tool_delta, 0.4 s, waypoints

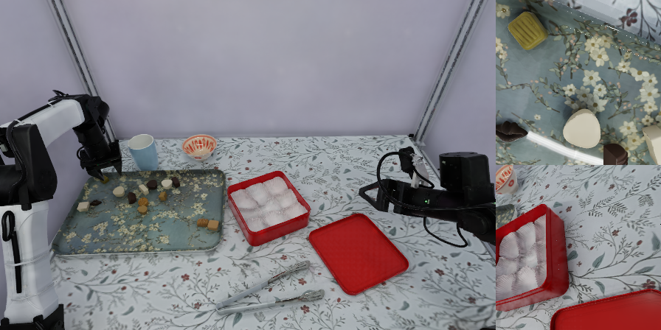R 287 506 468, -51 52 69, 84 48 27, 92. L -420 580 637, -3 99 12, 92 -2 38, 47. Camera 667, -2 66 75, 100 3 0

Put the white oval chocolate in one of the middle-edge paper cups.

R500500500 L485500559498497497499
